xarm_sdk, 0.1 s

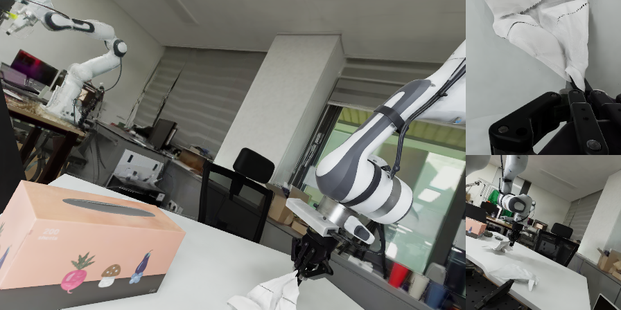R 505 32 93, 14 3 -99, 98 11 14, 7. Camera 43 465 261, 95 -31 7, -30 -85 44
arm.set_servo_cartesian([505.3, 32.1, 92.5, 172.0, -0.6, 96.4])
arm.set_gripper_position(64)

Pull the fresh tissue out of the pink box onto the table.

arm.set_servo_cartesian([526.3, 20.2, 61.7, 172.3, -0.7, 95.8])
arm.set_gripper_position(0)
